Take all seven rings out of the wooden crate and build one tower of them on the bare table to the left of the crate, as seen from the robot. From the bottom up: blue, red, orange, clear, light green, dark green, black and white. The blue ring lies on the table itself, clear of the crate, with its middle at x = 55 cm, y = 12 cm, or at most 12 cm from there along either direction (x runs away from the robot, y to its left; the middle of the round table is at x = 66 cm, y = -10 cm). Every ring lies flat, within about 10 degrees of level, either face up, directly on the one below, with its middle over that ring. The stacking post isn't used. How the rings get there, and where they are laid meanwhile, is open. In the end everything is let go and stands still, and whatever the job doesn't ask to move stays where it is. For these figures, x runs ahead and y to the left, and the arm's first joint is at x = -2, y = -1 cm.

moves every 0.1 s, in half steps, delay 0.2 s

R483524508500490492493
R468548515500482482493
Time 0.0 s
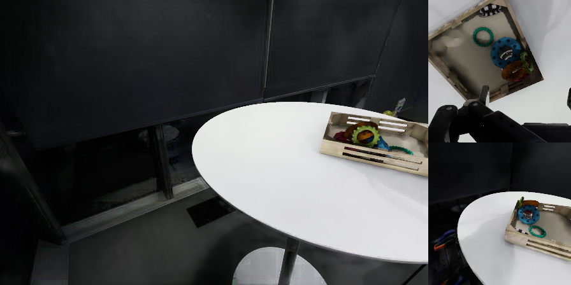C528 R633512370483597519412494452089e672445240

R467550517502480479495
R460560525503474475494
R459564529502470471493
R457566531504464469488
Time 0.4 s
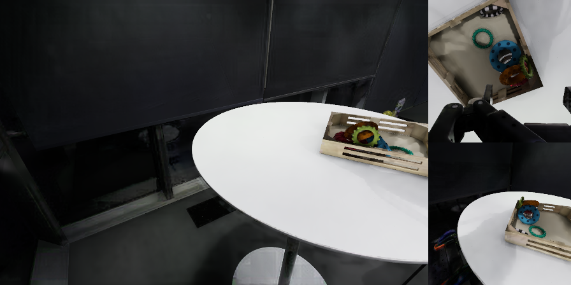C528 R629518371489598518416501446081e670444243

R456568532503462467493
R456566532503460465488
R458566533503460465493
R458562533503460465488
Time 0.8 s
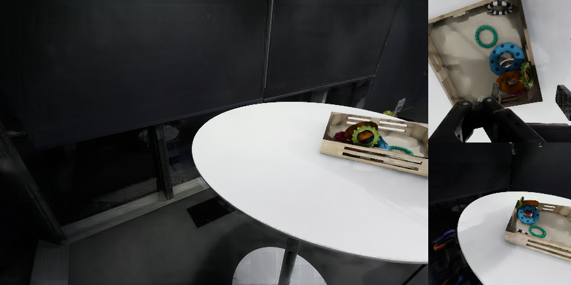C528 R623528373502598518427514433067e665442250

R456560536503462465494
R455558538503462465488
R453558540503462465493
R451558541501462467487
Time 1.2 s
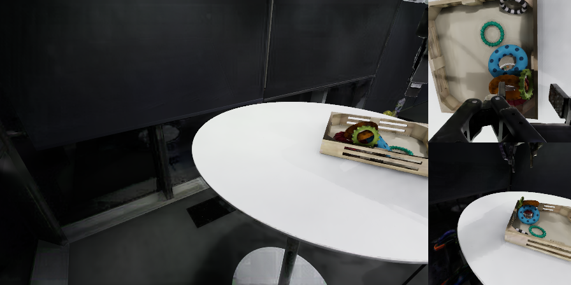C528 R617538375516597520444526421055e660441259

R453556540502466471491
R459544537501472475494
R464536534502478481493
R470528531503482485493
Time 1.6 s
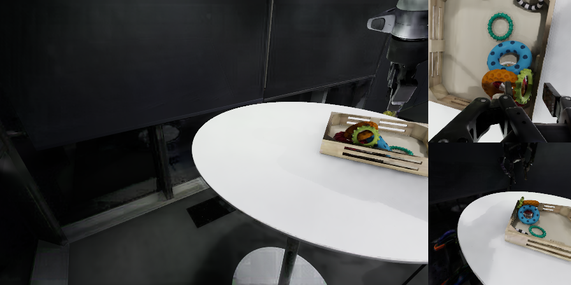C528 R611547378528593524463533413041e654441267

R473522528503486487495
R477518525502488489500
R478514523502492491500
R478512523503492493500
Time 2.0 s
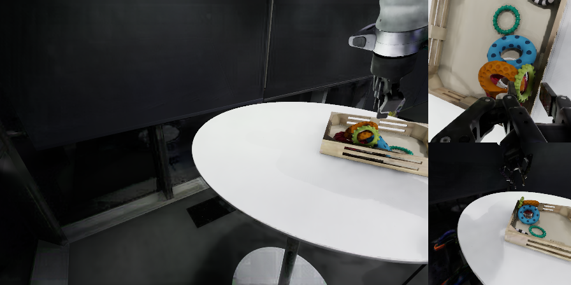C528 R608552380532591526472535411034e650442272

R480510523503494493500
R480510521505494493500
R481510518505494493500
R485506515503496495500
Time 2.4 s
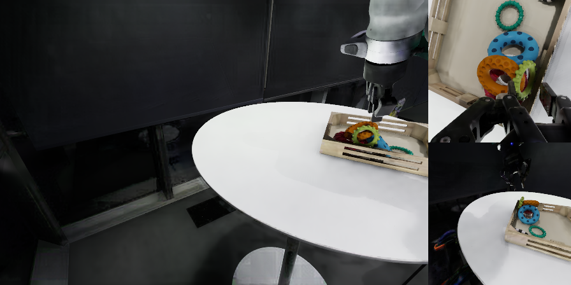C528 R607554381534590527477536410034e648443275

R489502515
R491496514
R493494514
R493494514
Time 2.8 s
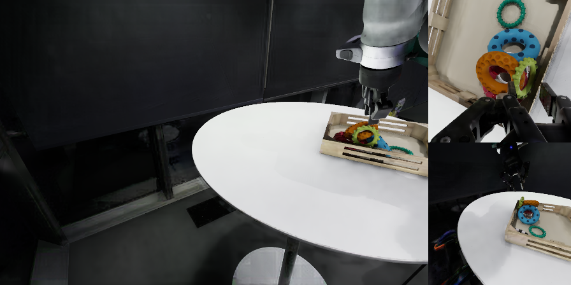C528 R606556382535590528479536409034e647443276

R494496511
R495500507
R497500505
hold
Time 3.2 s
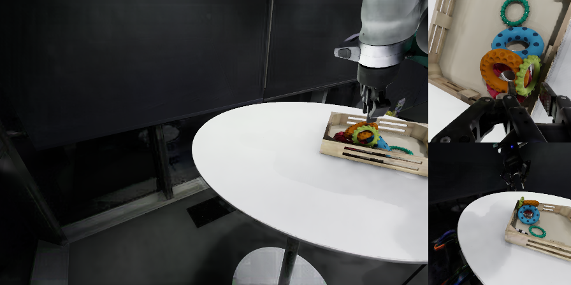C528 R605555383535589529479537410034e646443277

R500500500
hold
R504498497
R504498497
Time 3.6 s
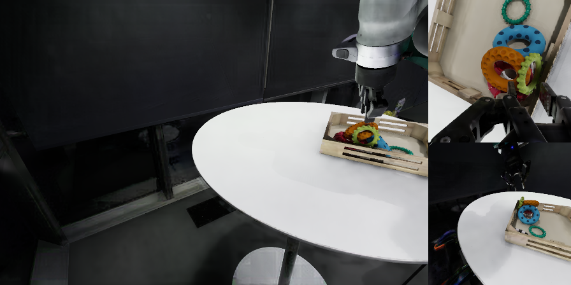C528 R605555384535589529479538410034e646444278

R504498497
R504498497
R504498497
R504498497
R505510503496504499500
R504520507491506496500
R507532513491508496500
R504540518489508496500
R501538516492506500500
R500534512494506499500
R502528510494504501500
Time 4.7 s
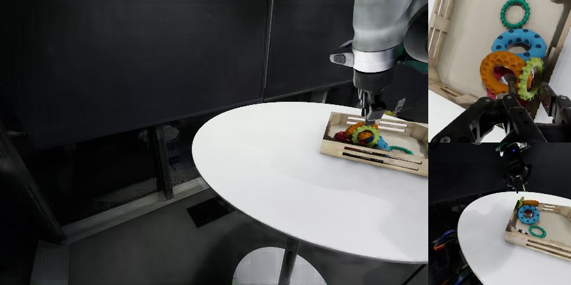C528 R606559385539589525478536409034e644445281

R502524508
R504522507
R502522508
R502522510
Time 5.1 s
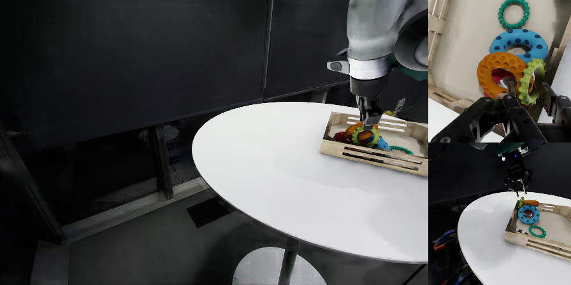C528 R607562386540589523477534409034e643446284

R500522510
R498518511
R496514511
R494510511501500506494
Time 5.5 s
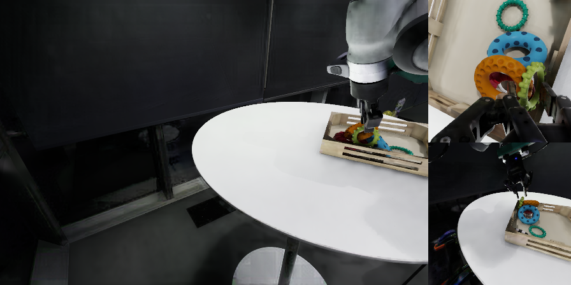C528 R608564386541589522477533409034e642446285

R494508511501500506494
R496508509501500504490
R499506506501500504495
R498504502500500502473
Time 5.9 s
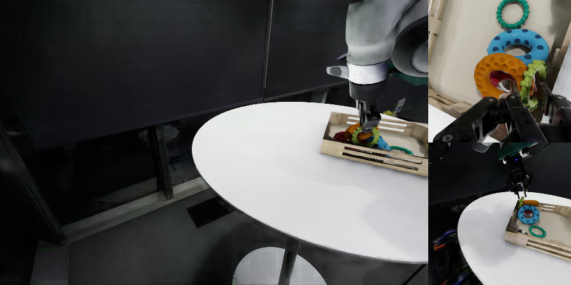C528 R608565387539589523476534409027e642446286

R498500500500500500478
R498498498500500500481
R498498498500500500487
R497498496500500500487
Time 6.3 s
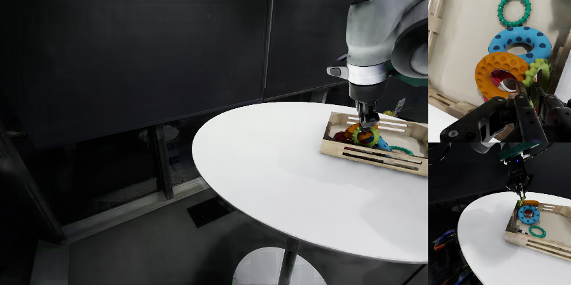C528 R608566387539589523476534409013e642447286

R497498496500500500487
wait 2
R500486498
R500474498
R498458490
R500446482
R497460456488496502490
R492480432478492504490
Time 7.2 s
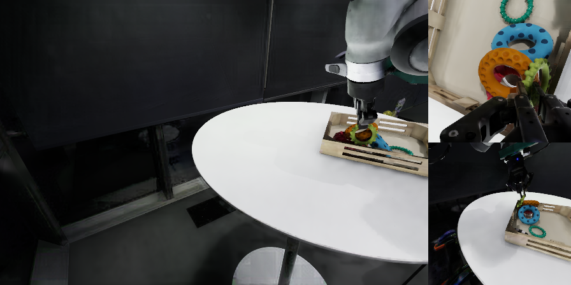C528 R606563388538589524476535409013e642446285

R490502424465486507490
R494514422457480509490
R497520429453478512490
R499520437452476514490
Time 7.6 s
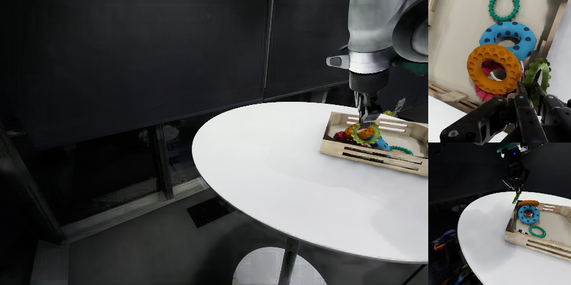C528 R603561380533593515478523405013e643445283

R498520443450476515490
R497520447450476515490
R492522453450474515490
R489524457450474516490
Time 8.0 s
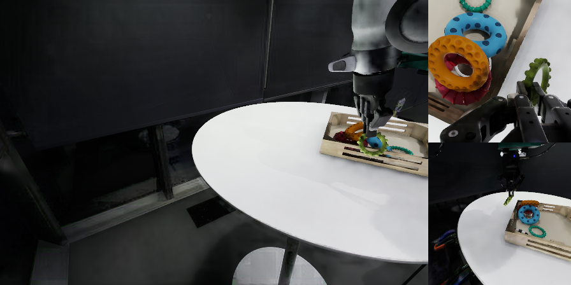C528 R602565372526597497487500401013e643446284

R485528458450474516490
R486530460448474517490
R486532460448476517490
R484534461448476517490
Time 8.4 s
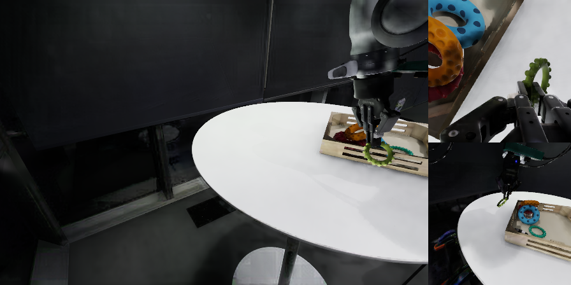C528 R601569365520595477499477403013e642448289

R484542462454478516490
R482544465464482514490
R486540470471486510490
R489534478479490508490
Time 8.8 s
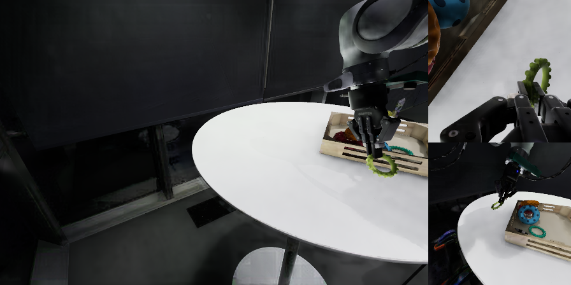C528 R599575360517590460511458410013e639451296

R493528485487494507490
R496522491491496506490
R497518495493496506490
R497514496495496505490
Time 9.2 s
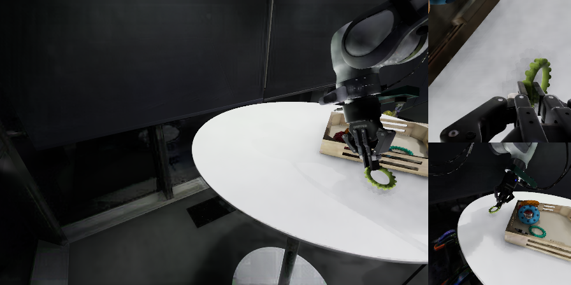C528 R598581357517587455514452413013e637454301

R496514499497498505490
R496516501497498505490
R496520503497498505490
R496516503497498505490
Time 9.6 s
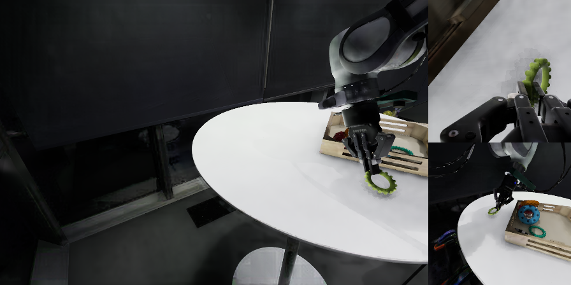C528 R598582356518587454514451414013e637455302

R496512503497498507490
R496506503499498506490
R496506503
R496506503
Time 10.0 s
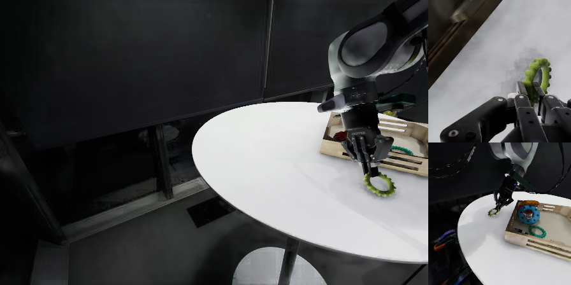C528 R598584356518587453514451414013e636456303

R496506503
R496506503
R496506503
R496506503
R496506503
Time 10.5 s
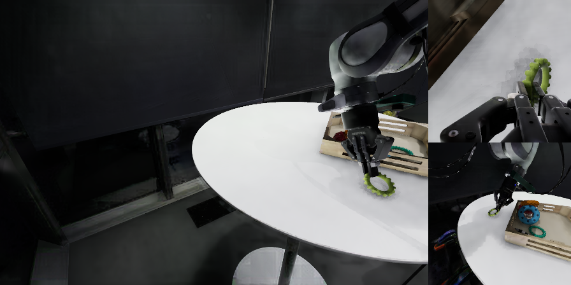C528 R598584356516587453516450415013e637456303

R496504503
R496504503
R496504503
R496504503
R498504502
R496504503
R498504502502500500517
R498504502502500500517
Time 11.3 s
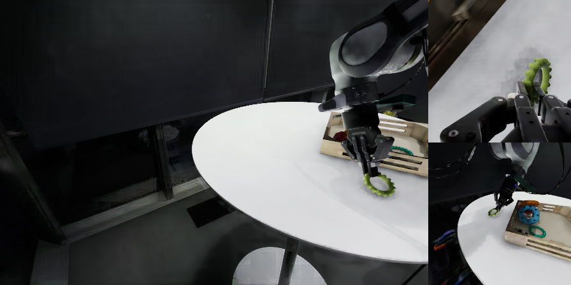C528 R598584356516587452516450415013e637456303

R498504502502500500517
R504496491497500496508
R505468495
R502444502
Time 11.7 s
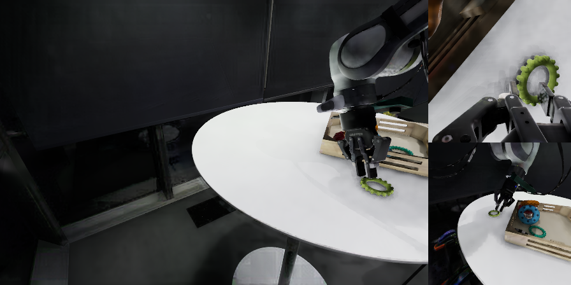C528 R597586358514588454516452414030e636456303

R503406522502506489500
R505374542507512482500
R510362567512522471506
R520366588517526462506
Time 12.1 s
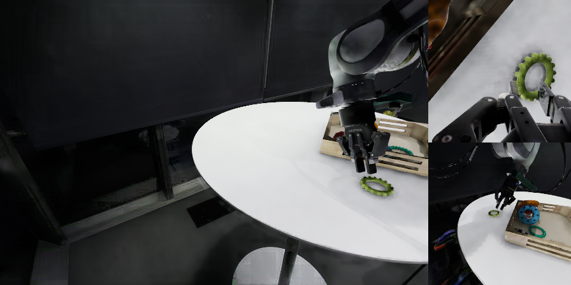C528 R596580361514588454514453413030e637456303

R527392592518528457508
R530418594518528457500
R529444582512524461500
R530462584512524461500
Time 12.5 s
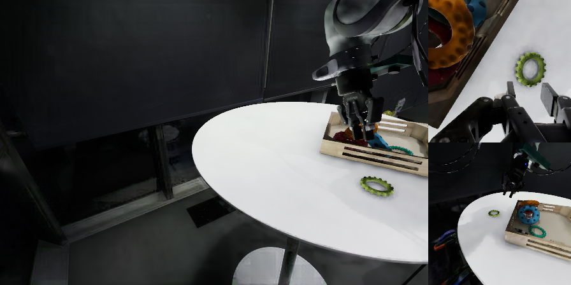C528 R597562373521590461497460408040e636456303

R531468590512526461500
R530472586513524463500
R533476589513524463507
R535480591513524463507
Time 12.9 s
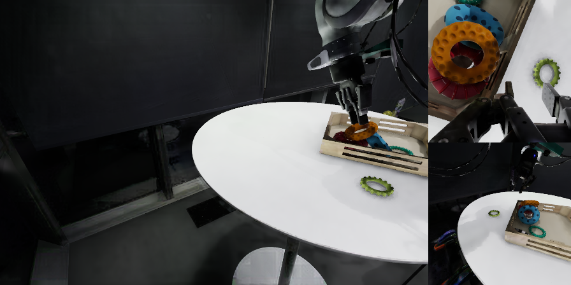C528 R600559385529589464481468407040e633461308

R535482591513524465505
R529484570510520469500
R528496555509518474500
R529504541507514474500
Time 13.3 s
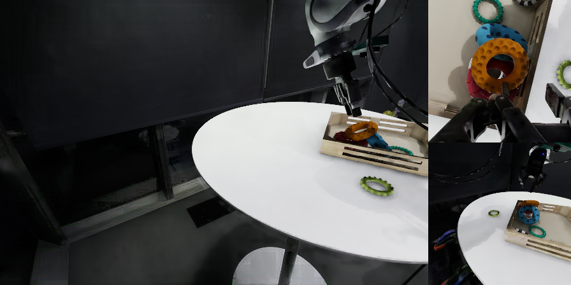C528 R603558396535587466469477408047e629468314

R532506534507514476500
R530504528506512478500
R529500523506512480500
R528494519504510481500
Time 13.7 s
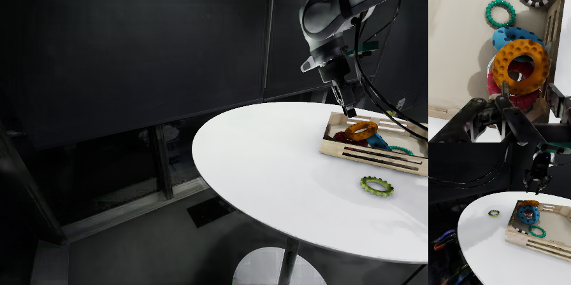C528 R605562401539586467463481409047e627474318

R526492517504510481500
R526490515505508483500
R526490515505508483500
R525490513505508483500
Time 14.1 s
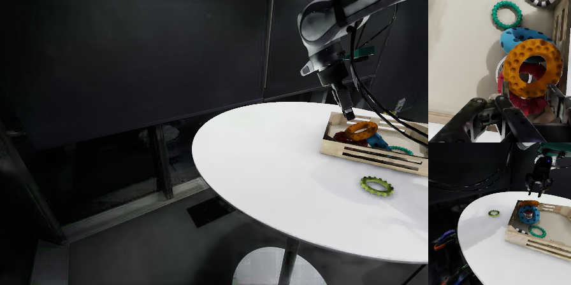C528 R607564404541585467460484410047e626477320

R522486510503508485500
R520484506503506485500
R517480503501506487500
R516478501501506487500
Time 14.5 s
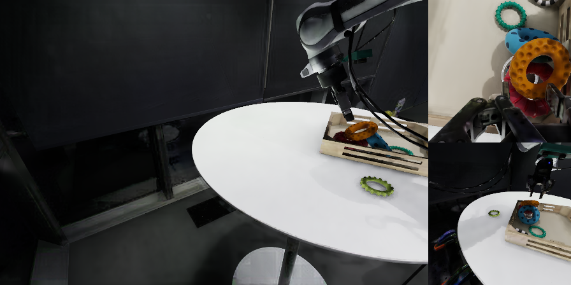C528 R608566405542585467458486410047e625479321

R516478501501504487500
R518478500501504487500
R515482501500504490500
R508490500501504494500
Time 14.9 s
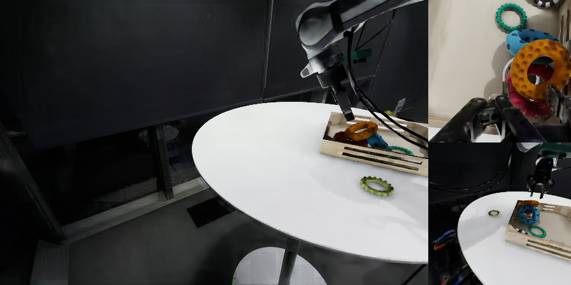C528 R609564405544584467457487410047e625479321

R504496501
hold
hold
hold
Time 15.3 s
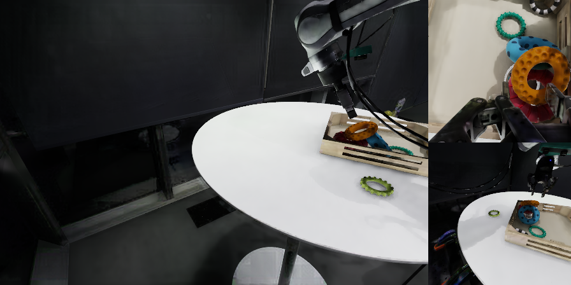C528 R610563405546583467455489411047e625480322

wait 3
R509518494508496498500
R520534488518492496500
R527548482516492497500
R532550469510494500500
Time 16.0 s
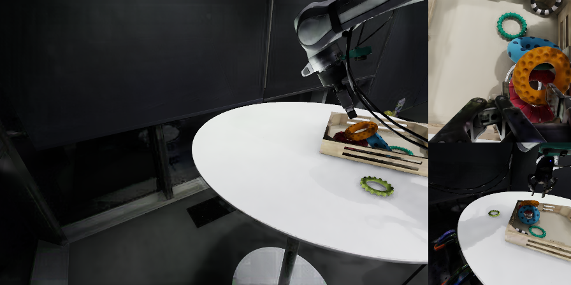C528 R611565407547583469456492411047e625479321

R528536468506498501500
R523522473
R514510479
R507502484505498505500
